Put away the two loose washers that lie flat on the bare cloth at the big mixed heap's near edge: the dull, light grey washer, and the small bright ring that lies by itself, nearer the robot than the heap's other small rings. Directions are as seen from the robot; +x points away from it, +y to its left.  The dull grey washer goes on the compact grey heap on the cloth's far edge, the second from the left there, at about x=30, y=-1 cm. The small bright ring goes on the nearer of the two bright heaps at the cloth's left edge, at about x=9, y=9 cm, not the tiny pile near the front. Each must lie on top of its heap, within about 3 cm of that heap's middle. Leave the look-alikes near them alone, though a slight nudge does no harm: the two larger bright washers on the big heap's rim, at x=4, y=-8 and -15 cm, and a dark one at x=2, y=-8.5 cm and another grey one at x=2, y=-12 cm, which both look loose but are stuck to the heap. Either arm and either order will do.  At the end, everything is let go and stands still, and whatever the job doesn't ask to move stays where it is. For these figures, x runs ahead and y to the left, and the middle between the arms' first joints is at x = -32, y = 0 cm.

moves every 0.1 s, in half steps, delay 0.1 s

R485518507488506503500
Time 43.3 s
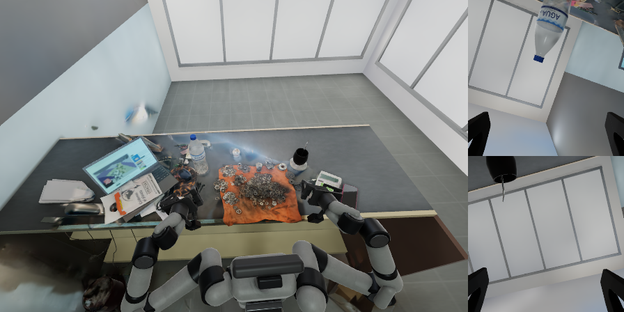C551 R576664346493539592404474503089e623707265 L452660338493535594408533481089e420708250

R471538516477514506500
R448566528461522509460
R431584533449528512460
R423592535443528512460
R423596535443528512477
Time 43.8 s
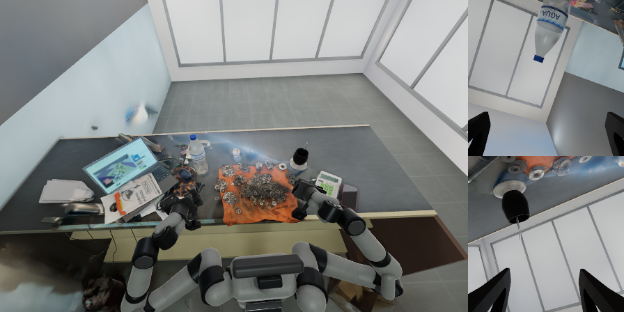C551 R566675352502563578410467528046e625696272 L452660338493535594408533481089e420708250

R438580528455538511492
R451566518463548507500
R457558515469552508500
R459554513471554508500
R461548511475554510500
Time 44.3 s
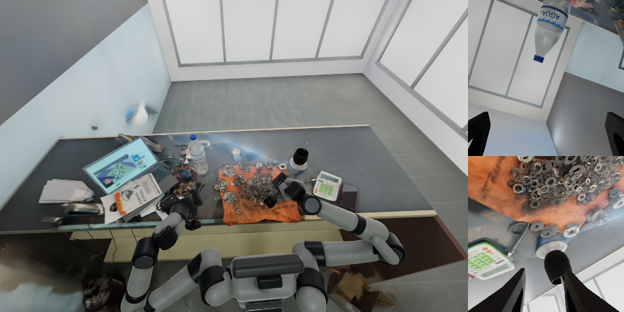C551 R553692359515587546436473572030e621672291 L452660338493535594408533481089e420708250

R463550511475552512500
R467556512475554516500e433430561
R469562510475556518500e434448557
R475558510481556519500
R477554512484554521500
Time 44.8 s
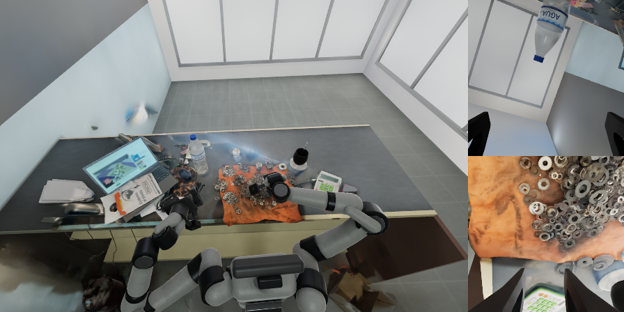C551 R545705361516597517483486598030e607656308 L452660338493535594408533481089e420708250

R482570505480556523500
R482570505482556525500e478556549
R486584503489544519500e485556539
R492598501493532510500
R498590498496516502500
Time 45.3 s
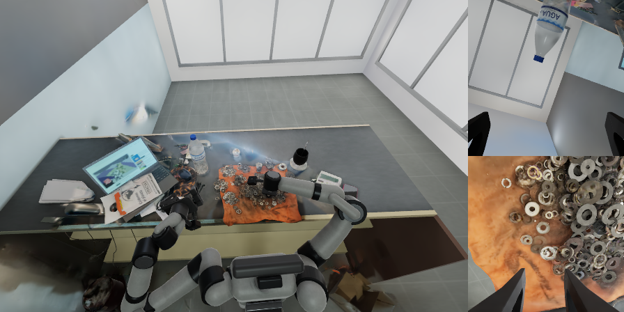C551 R540721364500600502529498596030e601665318 L452660338493535594408533481089e420708250

R504576498498506498500
R504556496
R500538496
R500518498e500498502
R502506500e498488500
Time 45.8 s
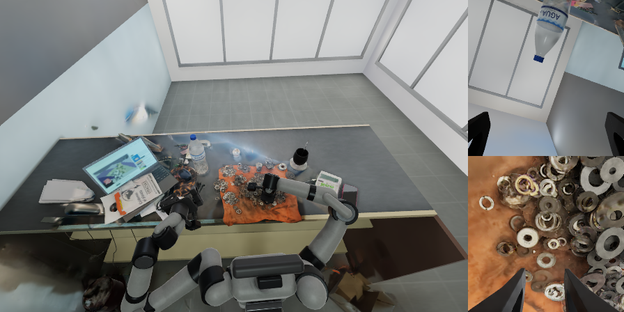C551 R540736363499600500534501594030e601676322 L452660338493535594408533481089e420708250

R502500504
hold
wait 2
R504508504
R507518509
R506522506
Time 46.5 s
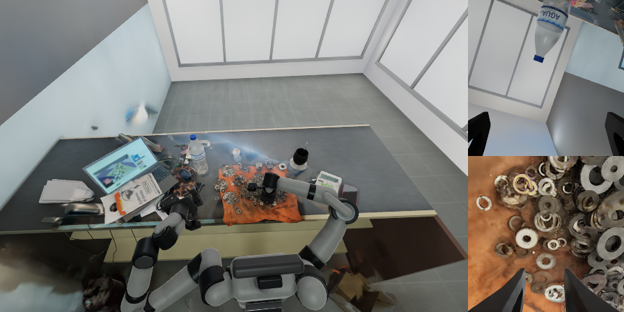C551 R541737364500600500534500594030e601674322 L452660338493535594408533481089e420708250

R504526500e500492500
R500520498e498482500
R500512496
R500506498
R502512496
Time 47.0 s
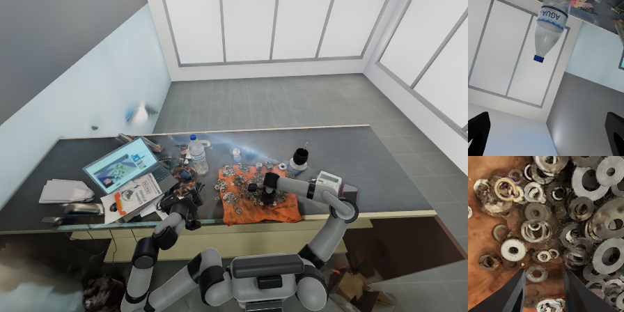C551 R541740365500600502534499594030e600673322 L452660338493535594408533481089e420708250

R500514494e496476500
R500516494e496468500
R500506496
R500502496
R500504496498500500482
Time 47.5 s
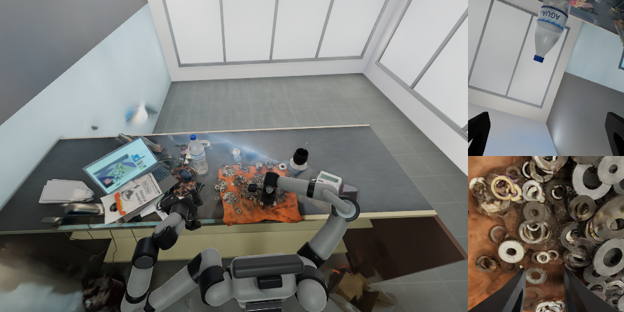C551 R541741365500600502535499594030e600669322 L452660338493535594408533481089e420708250

R500506494498500500482e496482500
R500506494496500500492e496482500
R500504494
R500504494
R498504494
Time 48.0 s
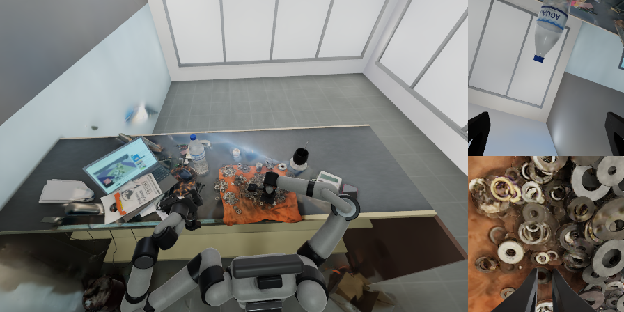C551 R541741365500600502534498594011e599666322 L452660338493535594408533481089e420708250

R500494496
R500482498
R500464498
R502450500e489434481
R502464502e491444485
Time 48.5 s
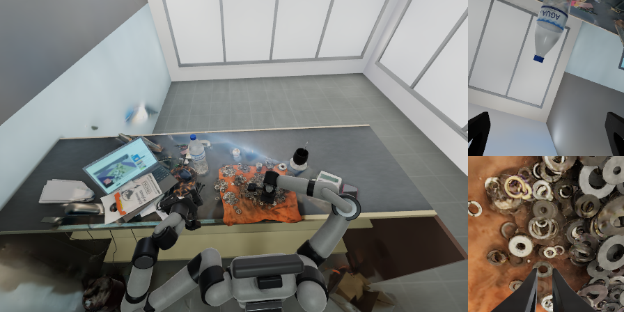C551 R541738364500600499534501594011e599664321 L452660338493535594408533481089e420708250

R500478504
R498494500
hold
hold
R498510496500500500518
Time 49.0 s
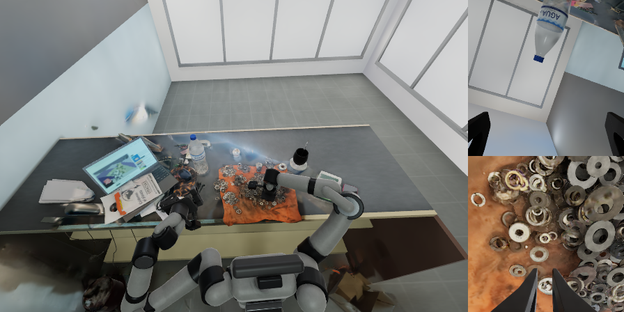C551 R541734365500600501535499594011e598658320 L452660338493535594408533481089e420708250

R496522494500500500518
R496528494500500500510
R496524496e494492504
R496516498e492484499
R502508502
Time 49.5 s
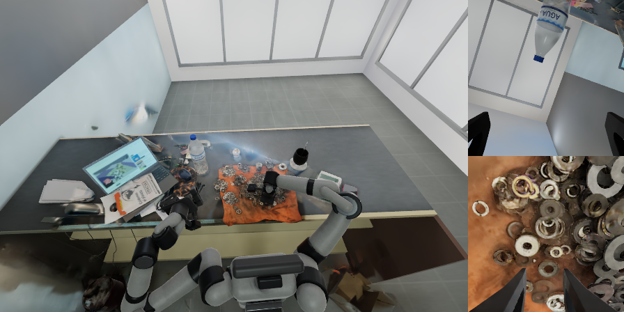C551 R541740363499600499535502594029e598660321 L452660338493535594408533481089e420708250

R500500506
R500500504
R502500504
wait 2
R504502504
R508504507
R506506504
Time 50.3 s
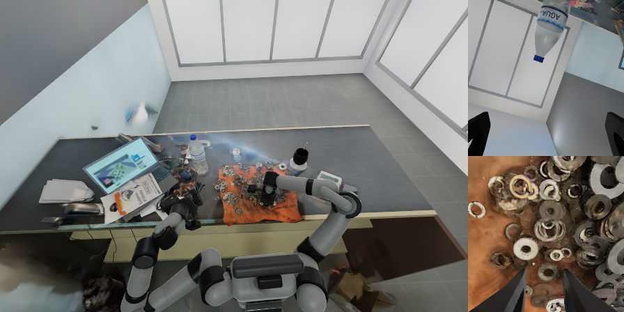C551 R541741363500600499535501594029e597659321 L452660338493535594408533481089e420708250

R502508502
R500510500
R502510502
R502510500
R502512500
